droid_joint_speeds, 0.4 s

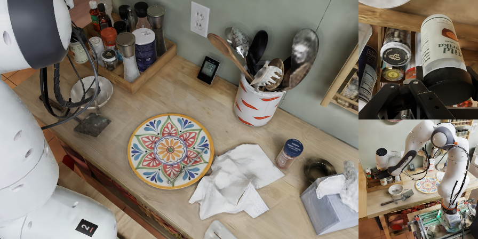R joints 18 5 31 -129 -42 152 69, 423 449 182, 44 12 -89, -22 98 2, 50. Camera 15 -271 821, 46 34 -82, 60 -80 1

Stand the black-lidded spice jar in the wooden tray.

[0.17, 0.37, -0.04, 0.43, -0.16, -0.20, 0.10, 0.89]
